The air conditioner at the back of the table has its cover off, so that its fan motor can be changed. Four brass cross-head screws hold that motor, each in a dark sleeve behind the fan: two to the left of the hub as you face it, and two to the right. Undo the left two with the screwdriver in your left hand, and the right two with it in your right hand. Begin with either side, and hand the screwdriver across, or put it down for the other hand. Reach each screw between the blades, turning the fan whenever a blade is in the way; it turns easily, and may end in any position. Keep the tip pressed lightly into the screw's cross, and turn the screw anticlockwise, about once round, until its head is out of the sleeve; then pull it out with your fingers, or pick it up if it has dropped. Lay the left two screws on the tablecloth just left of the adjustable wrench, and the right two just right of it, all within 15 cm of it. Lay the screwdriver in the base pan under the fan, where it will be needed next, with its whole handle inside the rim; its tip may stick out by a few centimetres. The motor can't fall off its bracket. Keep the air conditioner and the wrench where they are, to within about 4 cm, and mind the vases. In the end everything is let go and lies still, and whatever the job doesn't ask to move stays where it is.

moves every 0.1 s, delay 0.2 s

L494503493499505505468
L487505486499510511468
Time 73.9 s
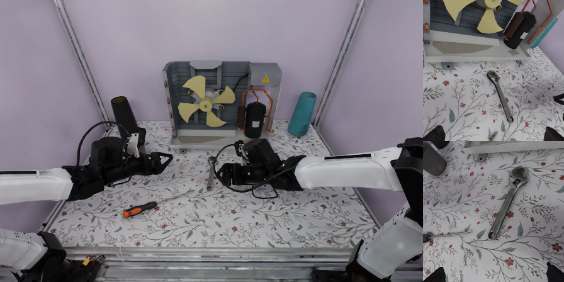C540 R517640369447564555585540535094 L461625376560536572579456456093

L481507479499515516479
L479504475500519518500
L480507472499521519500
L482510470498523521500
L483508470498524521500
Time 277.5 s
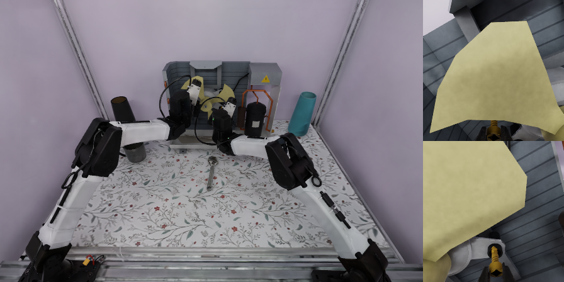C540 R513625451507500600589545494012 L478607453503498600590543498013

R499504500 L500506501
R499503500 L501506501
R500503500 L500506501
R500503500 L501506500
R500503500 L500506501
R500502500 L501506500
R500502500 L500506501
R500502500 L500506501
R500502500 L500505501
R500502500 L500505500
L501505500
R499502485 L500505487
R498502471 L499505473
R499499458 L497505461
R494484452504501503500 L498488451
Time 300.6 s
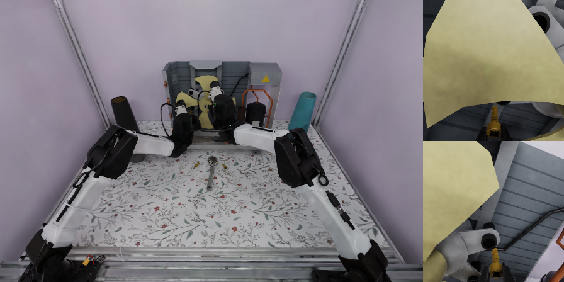C540 R514608451506496600594467493012 L477631453503502600595469498013

L502499500
L502499500
L502499500
L502499500
hold
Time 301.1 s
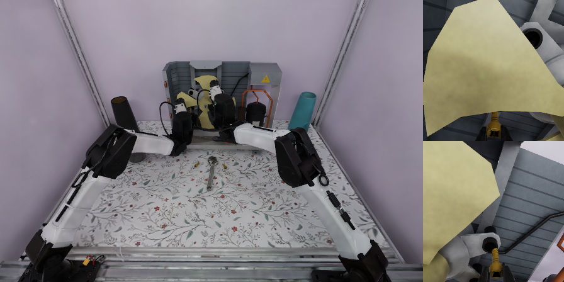C540 R514607451505496600594467494012 L477629453503501600595468498013

R501502501 L501502501
R501504501 L501503501
R501504501 L501503501
R501505501 L501503501
R500505501 L501503501
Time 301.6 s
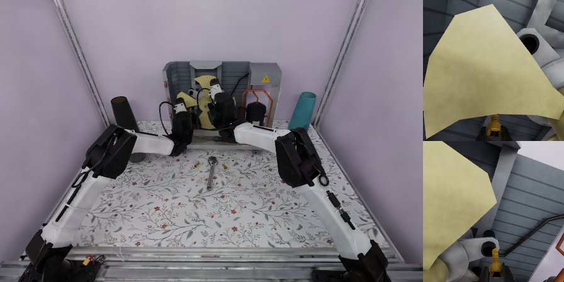C540 R514605451505495600594468494012 L477628453503499600595467497013

R500505501 L501503501
R500505500 L501503501
R500505501 L501503501
R500505501 L501503501
R500505501 L501504500
R500505500 L500506500
R499505500 L500506500
R499505500 L500506500
R499505487 L500506486
R498505473 L499506472
R499505460 L498506458
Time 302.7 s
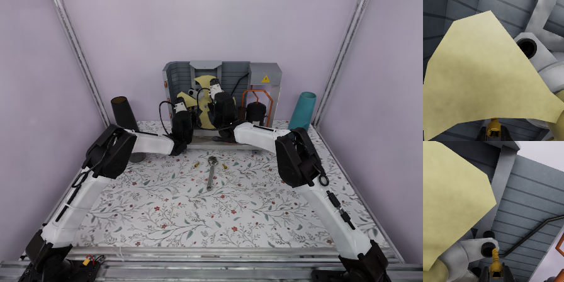C540 R514605451505495600594468493012 L477627453503499600594467497013

R497488451503499502500 L496491450
R498469461506500505500 L495467463505498495500
R497470459505498508507 L493457467507499495500
R499480460502496509500 L491464468505501497500
R506493466499497507500 L488478472
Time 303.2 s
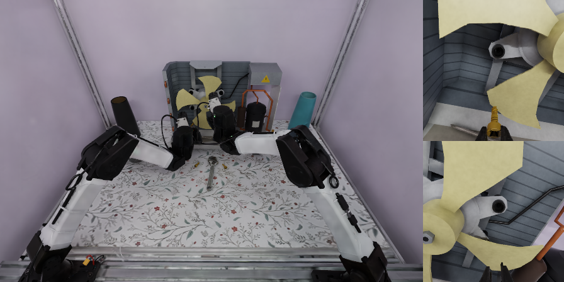C540 R513614439504500600593463496009 L480638439507507599596473495013

R500500500500500500507 L500500500500500500500
R500500500500500500500 L500500500500500500500
R499500502 L498499503
R502511496498500498507 L493507497
R502510497 L492506498
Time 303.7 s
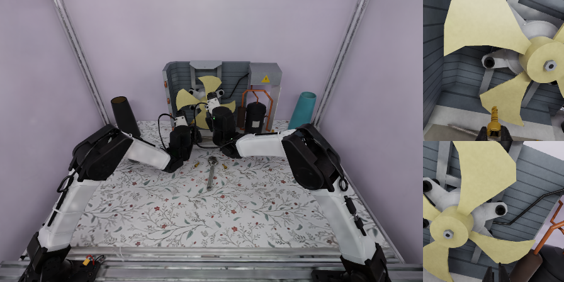C540 R511611433501500600594466499006 L480633434510504599595471492013

R502508497 L493505498
R502507497498500499507 L494503499
R503507498 L495498500
R503506498 L497495501
R502502498499500500507 L498495500
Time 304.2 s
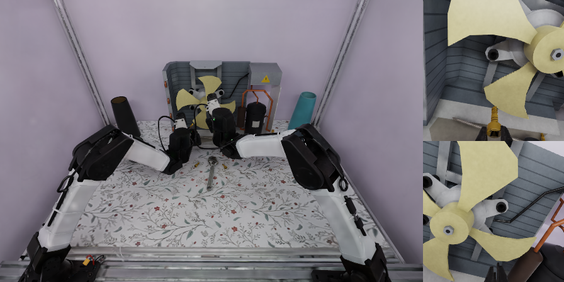C540 R511613432501501600593464499002 L480636433510506599596472493013

R500498498 L499494500
R500496499 L499495500
R501494500 L499494500
R501494500 L499495500
R501495499 L500495500
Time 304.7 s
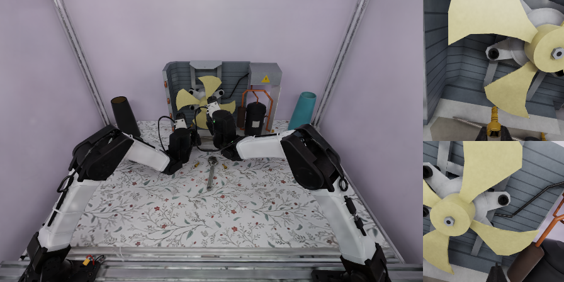C540 R512615432501503600593463500000 L479636433510507599596473493013

R500495499 L500495500
R500495499 L500497500
R500495499
R500496500
R500497500
hold
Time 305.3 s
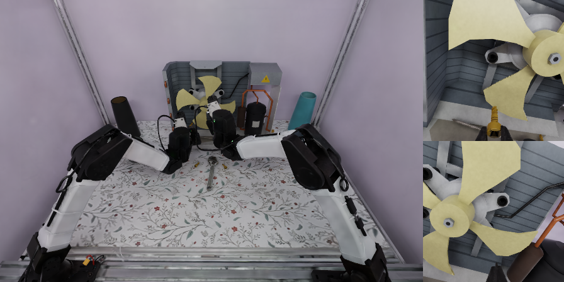C540 R512614432501502600593464500000 L479635433510506599596472492013

hold
hold
R504509498496494496540 L501505489498504503500
R508517497492488493540 L503510479495508506500
R511525494488483490536 L505514468493512510500
R513528496486480489509 L508513464492514511500
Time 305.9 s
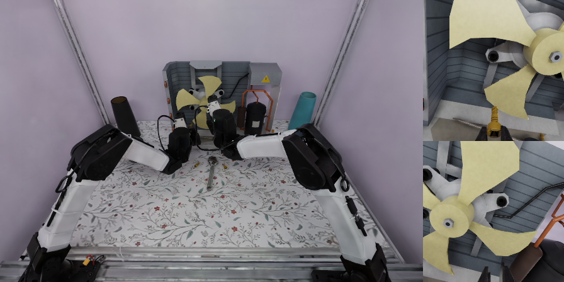C540 R512615431500504600593463502025 L479636432510507599596473492013

R512530497486478488506 L513513460492517512500
R508534496485476487500 L517517457491518513500
R505537495484475486500 L517521456490519514500
R504538495484474486500 L515523456490519514500
R505537496484474486500 L514524456489519514500
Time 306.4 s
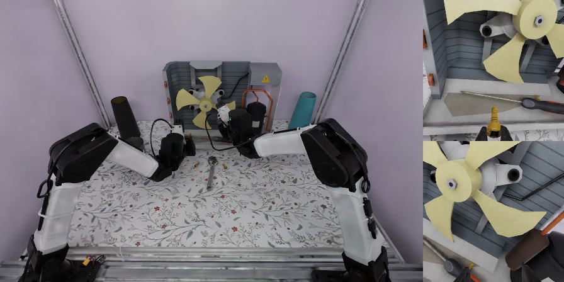C540 R519623430481521596586456526047 L478640418522520596597483481013

R506536496484474486500 L513524456489519514500
R506535497484473487500 L513525458490519514500
R504532499484473487500 L512527459490518514500
R502526502485472488500 L511532464491516513500
R501524505486472489500 L510535469492514511500
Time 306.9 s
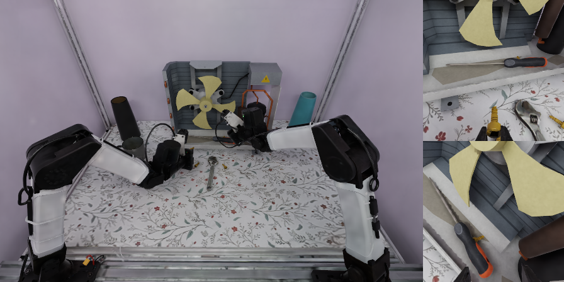C540 R525635429463543582568453556047 L481645403536535586593493464013

R498528502488478491500 L508528479495510508500
R500544499486480490500 L506528486497507505500
R500551496484481489500 L506527491498505504500
R501547499485481490500 L505530492499504503500
R502537500489486493500 L506528494499503502500
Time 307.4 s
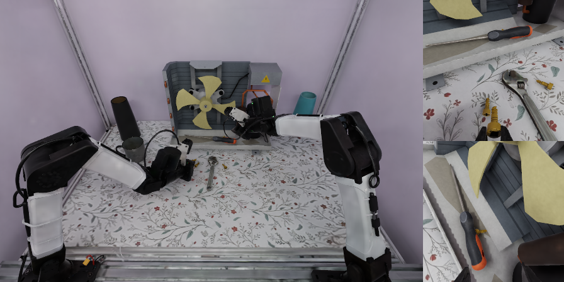C540 R527635432450555567549454574047 L483652395542545579589498454013

R504533499490487494500 L505530494499503502500
R502532498491488495500 L505528495499503502500
R500530500491488495500 L505526496500503501500
R501531500491489495500 L505526496499503502500
R503532500491490495500 L505527496499503502500
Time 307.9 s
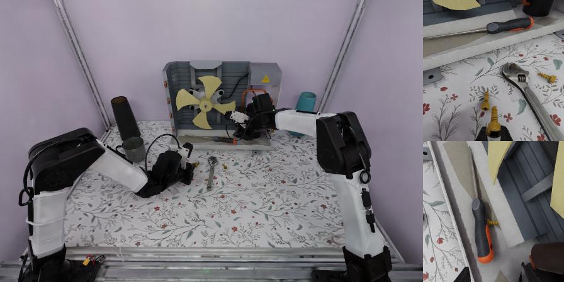C540 R528640433447564555536458583047 L483657395542545579588498453013

R503533499491490496500 L505526496499502502500
R502532499491491497500 L505524496
R501529498493492498500 L504521496
R500527498494494499500 L505518496
R499524497495495499500 L505516496
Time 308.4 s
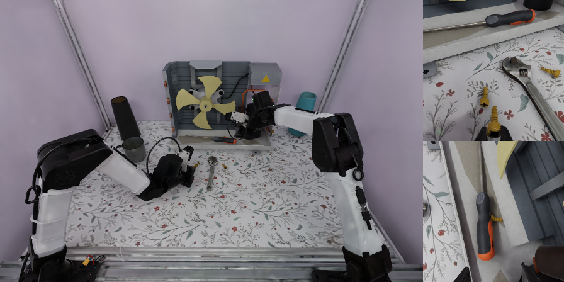C540 R529642434446569548528461588047 L483660394542546578588498453013

R498523498495496500500 L504517496500503502500
R499522499496496500500 L504517496499503502500
R499521500496497500500 L503516496499502502500
R500515500497498500500 L502509497
R500506500 L502501499
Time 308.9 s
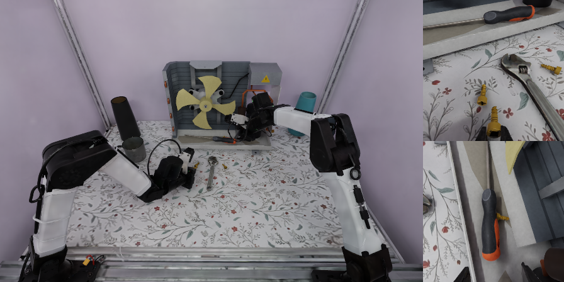C540 R529646433445571544524463590047 L483663394543546578588499452013

R499496501 L501498500
R499493501
R499493502
R500495501
R500495501
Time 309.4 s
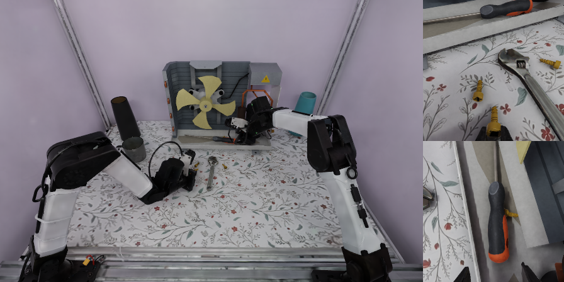C540 R529650433445573541523466591047 L484665393543546577587499452013

R500496501
R500496501
R500496501
R500496501
R500496500
R500496501501500500495 L499501500500500500523
R500496500501500500495 L499501500500500500523
R500496500 L500500500500500500518
R500497500
R500497501
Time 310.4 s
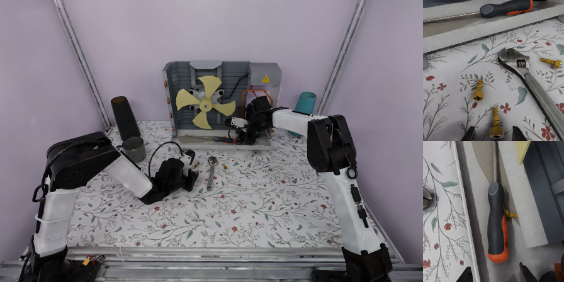C540 R529650433445573541523466591044 L484665393543547577587499452034

R500497500
R500497500
R494502506501500498500
R489507512502499497500
R485511517502498495500 L500484500
R485528516499499493500 L499469500
R488547506493499492500 L499465500
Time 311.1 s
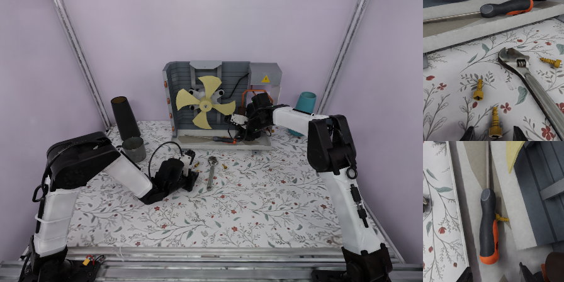C540 R528644436444570545523461589044 L484665393543547577587499452035

R491556497490499492500 L492454498
R495551495490500493500 L484453495
R497541498493500494500 L476458492
R496536500495500495500 L468464489
R495537499495500496500 L465469490
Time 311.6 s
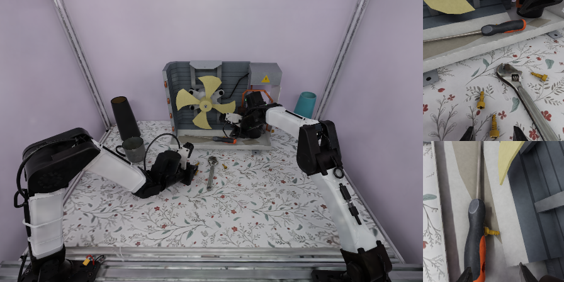C540 R524647441446571545520459589044 L483653392545545577587499451035

R495540497494500496500 L466476490498500503500
R495540496493500496500 L472483491498500503500
R495538497494500496500 L477487492498500503500
R496536497494500496500 L480491492497500503500
R496535496494501497500 L482493493497500502500
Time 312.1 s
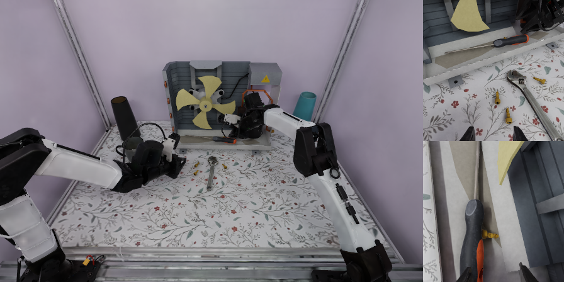C540 R523649442446571545520458589044 L473640389545544578587499451035

R496536496494501497500 L484492494
R497536496494501497500 L485493495
R497536496494501497500 L487495496
R497536497494501497500 L487495496
R497535497494501497500 L487494496
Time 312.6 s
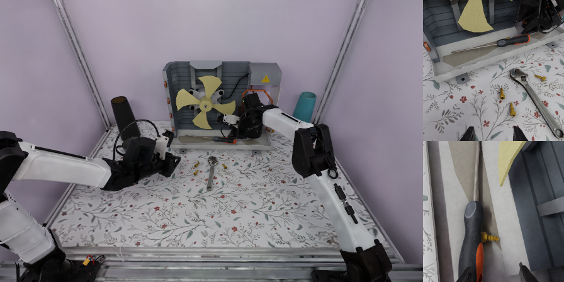C540 R522650443446571545520458589044 L468637387544545577587498451035

R496533497495501497500 L488494496
R497532496494501497500 L490496497
R497532495494501497500 L492498498
R498532495494501497500 L493500498
R499533494493501497500 L493501499
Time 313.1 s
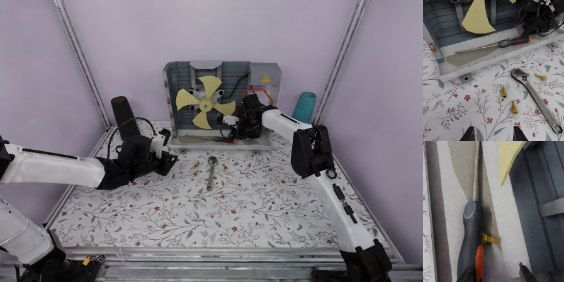C540 R522651443446571545519458589044 L466634386545545577587498451035

R499531495494501497500 L494500499
R500529494494501497500 L494499499
R501528493494501497500 L495499499
R502528492493500497500 L497499499
R503528492493500497500
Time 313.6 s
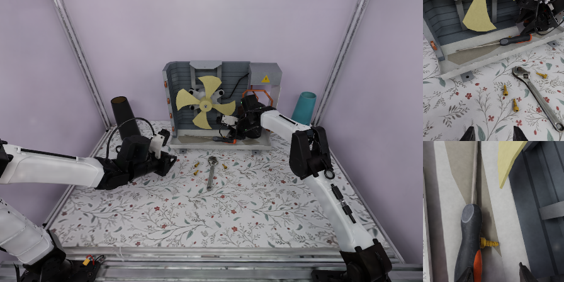C540 R521652444446571546520457588043 L465635386544546577587499451035

R503528492493500497500
R503527491493500496500
R504526491493500496500
R503526491493500497500
R504526490493500497500
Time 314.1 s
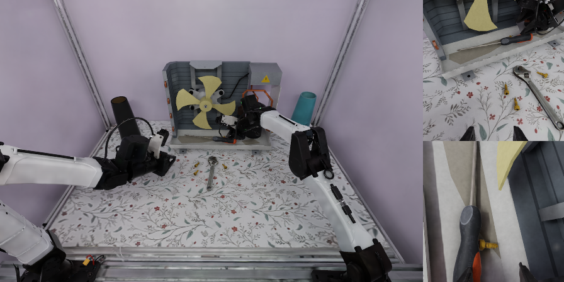C540 R520652445446570546520457588043 L465635386544547577587499451035

R504526490493500497500
R504526490493500496500
R500500500500500500500
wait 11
R502499496499500499500
R502498494498500499500
R503497492497500499500
R504499489496500498500
R505500486494500497500
R506502484492500496500
R506501484492500496500
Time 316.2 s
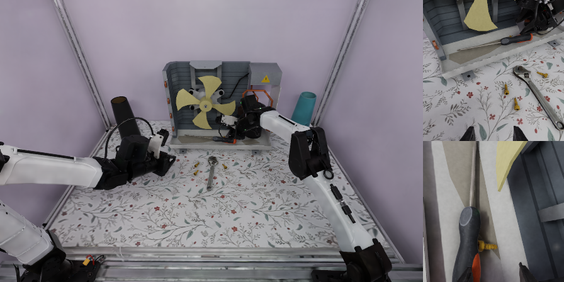C540 R520652445445570547520457588043 L465635386544547577587499451035

R506501485492500496500
R506501486493500497500
R507501488494500498500
R507501490495500498500
R506501490495500498500
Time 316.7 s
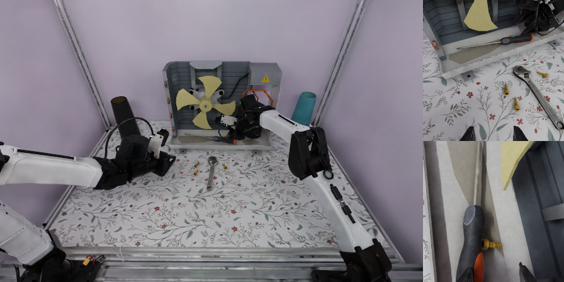C540 R520652443447572545520459589043 L465635386544547577587499451035

R506501490495500498500
R506501491495500498500
R506500491496500498500
R506501491496500498500
R506501492496500498500
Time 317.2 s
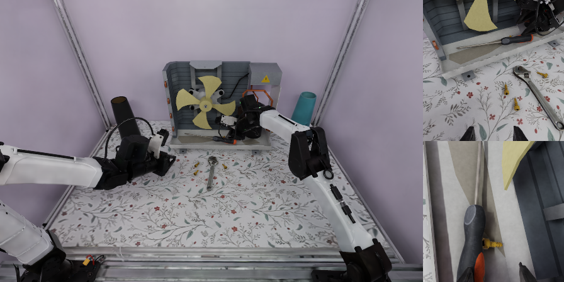C540 R520652443447572545520459589043 L465634386544546577587499451035

R506501492496500498500
R506500493496500498500
R506500493496500498500
R506499494497500498500
R506499496
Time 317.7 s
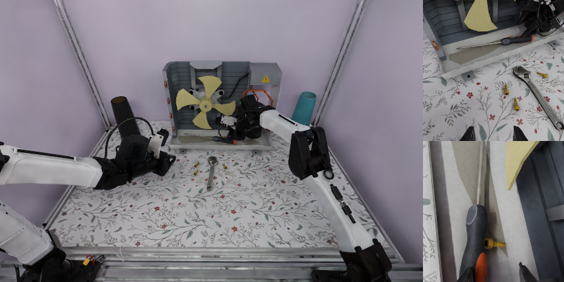C540 R520652442446572543519461590043 L465634386544546577587499451035

R507498500
R507495503
R504485510506501501500
R501481511506500503500
R501481510506500503500
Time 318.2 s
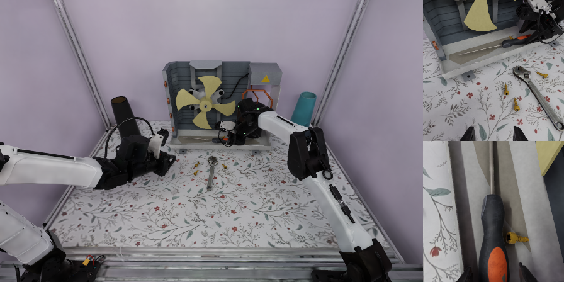C540 R521657437450578537517467593043 L465634386544546577587499451035

R500481510506500503500
R500500500500500500500
R500500500
R498500499
R498499499
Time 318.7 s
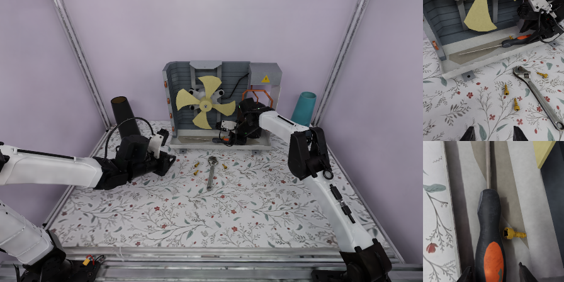C540 R522658438451579537518467593043 L465634386544546577587499451035

R497499500
R497499500
R497499500
R497499500
R497499500
R497499500
R497498500
R497499500
R498499500
R498499501
hold
R499499501
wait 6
R500502500500500500495
R500505500499500500495
R500506500499500500495
R500507500
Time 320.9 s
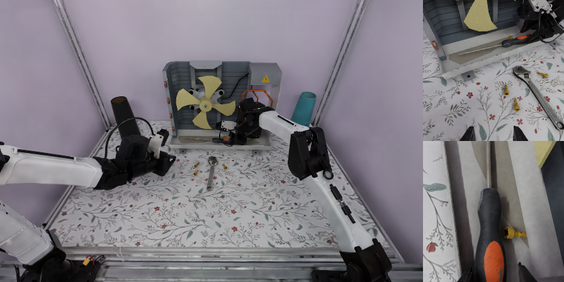C540 R522658438451579537518467593040 L465634386544546577587499451036

R499505501
R498503501
R498503502501500500500
R499502502
R499501502501500501500
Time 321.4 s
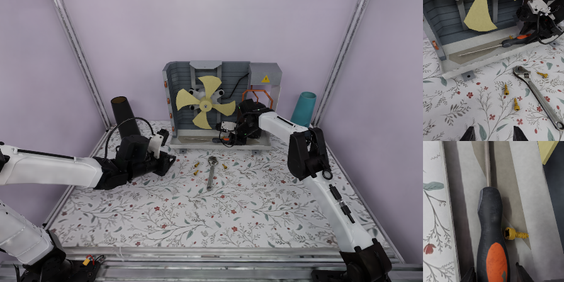C540 R522659438451579537518467593037 L465634386544546577587499451036

R500501503
R499501502
R499501501
hold
hold
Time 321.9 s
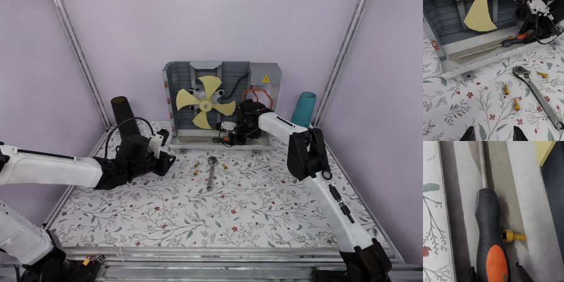C540 R522659439450578538518466592037 L465634386544546577587499451036

hold
hold
R499498501
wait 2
R499498499
R500497498
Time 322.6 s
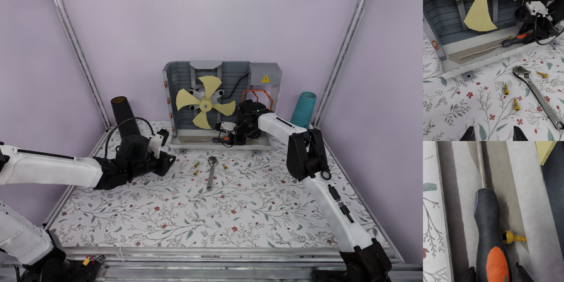C540 R521660440450578538518466592037 L465634386544546577587499451036

R500498499
R500498499
R500498499
R500498499
hold
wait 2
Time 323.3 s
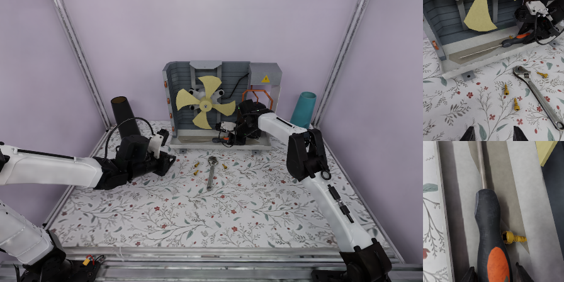C540 R521660439450578538518466593037 L465634386544546577587499451036

R500498500501500500463
R500499500501500500463
R500498500501500500470
R500499501501500500470
R500499500501500500470
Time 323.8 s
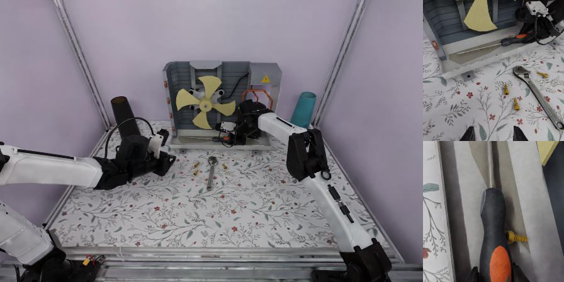C540 R521660439450578538518467593031 L465634386544546577587499451036

R501499500
R501499500
R501488501502501500490
R500478502504501501490
R500469502505501502490
R500459504507501502490
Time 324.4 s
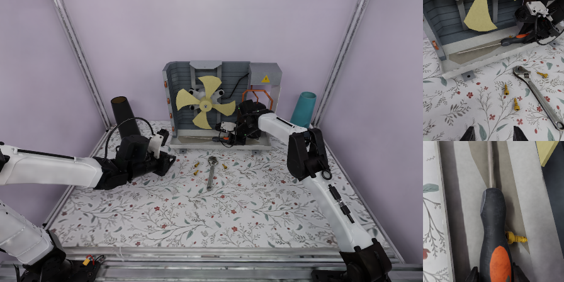C540 R521660439450577538518466592031 L465634386544546577587499451036

R499459505507501502490
R499462506507501502490
R499467506506501502490
R499471505505501502490
R499472505505501501490
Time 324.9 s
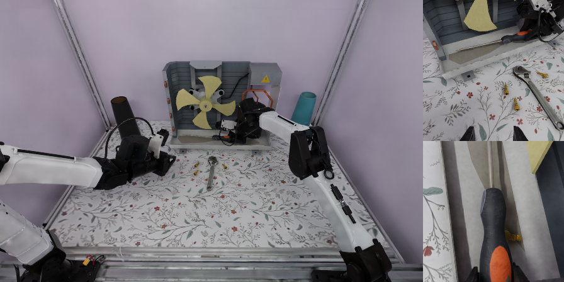C540 R521657439449577539518465592031 L465634386544546577587499451036

R499472505505501502490
R499473505505501501490
R500475506505501502490
R499481505504500501490
R500492503
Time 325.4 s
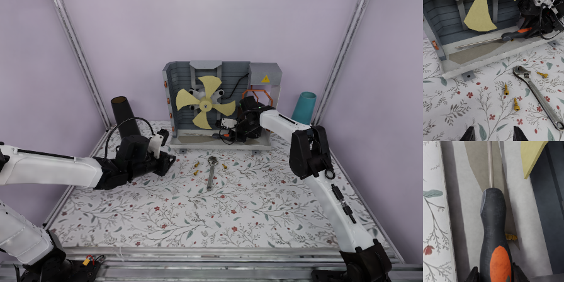C540 R521653439449576541518463591031 L465634386544546577587499451036

R500503500
R501512498
R501514497497500499490
R501514498
R501514498
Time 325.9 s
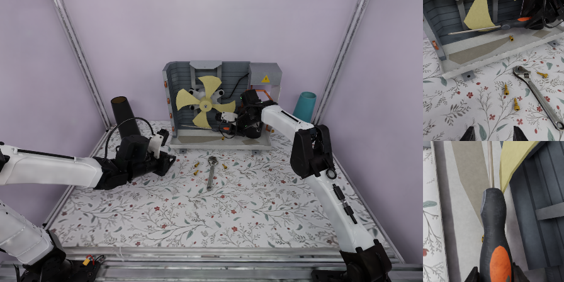C540 R521646441448573544519459589031 L465634386544546577587499451036

R501513498
R501513498
R501511499
R500508499
R500506500
R499506500
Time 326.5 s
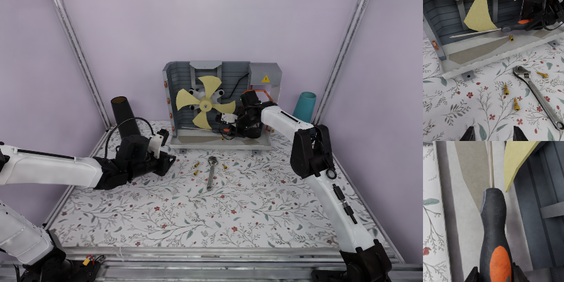C540 R521648440448574543519461590031 L465634386544546577587499451036

R500504501
R499504501
R499503501
R499500486498503502490 L499500500500500500520
R500497471496506505490 L499500500500500500520
R501492467495507506490 L500500500500500500514
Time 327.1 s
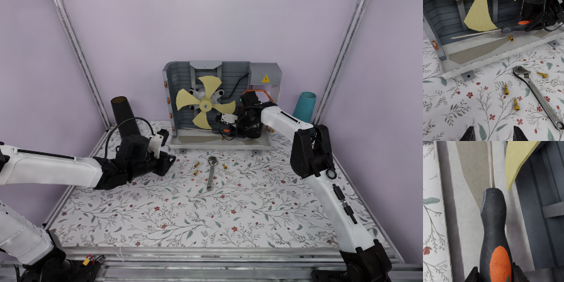C540 R521649440448574543519461590031 L465634386544546577587499451039

R495462470501509510490
R489461463498509511490
R488465465498510512490
R486464470498513515490
R486461477498516518490
